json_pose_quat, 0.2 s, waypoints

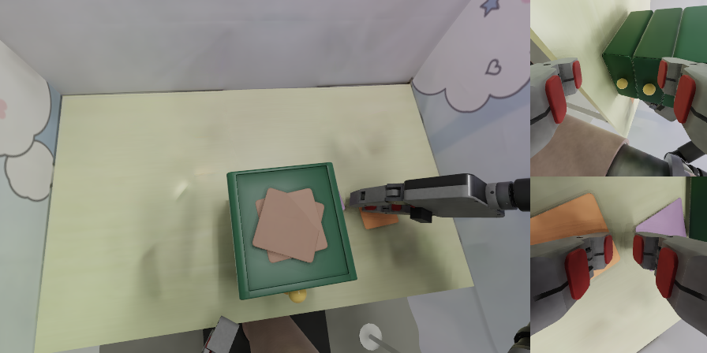R 362 -226 19, 15 41 -90, 29 85 44, 38. L 139 136 91, 75 -50 -44, 36 -24 90, 106. Camera 285 102 629, 26 -14 -95, -11 -99 12
{"right": {"position": [0.362, -0.226, 0.019], "rotation": [0.044, 0.159, 0.962, 0.219], "gripper": 0.038}, "left": {"position": [0.139, 0.136, 0.091], "rotation": [0.468, 0.747, 0.400, 0.251], "gripper": 0.106}}

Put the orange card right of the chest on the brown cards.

{"right": {"position": [0.362, -0.226, 0.018], "rotation": [0.042, 0.164, 0.961, 0.218]}, "left": {"position": [0.136, 0.135, 0.089], "rotation": [0.467, 0.748, 0.402, 0.247]}}
